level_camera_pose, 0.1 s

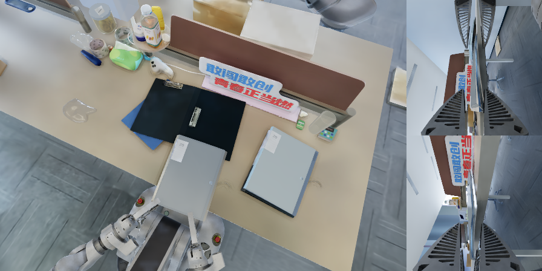R -47 939 9, -20 0 98, 0 100 0, 43. L -185 935 62, 79 0 61, 1 100 0, 43. Base. Camera 949, 0 93 36, 100 0 0
R488735252480500598500600500043 L454734266579500561501600500043 B500500500

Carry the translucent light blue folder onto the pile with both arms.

R488735253480501598500600500044 L454734266579500561500600500044
